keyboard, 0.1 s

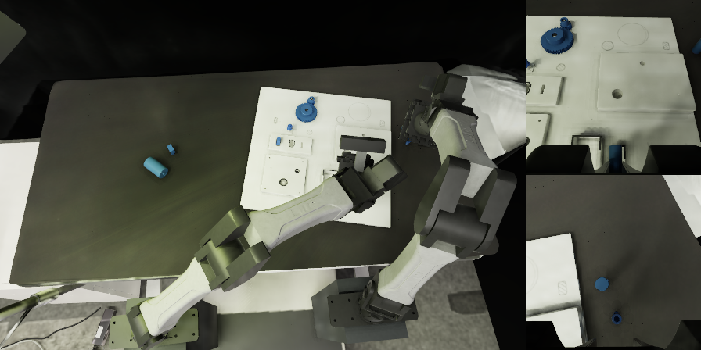R 378 822 447, 16 87 46, 95 0 -33, 40. L 198 823 335, 9 71 69, 99 -1 -12, 12. Camera 877, -1 92 40, 100 1 0

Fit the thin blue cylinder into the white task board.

R> x1 L> x12
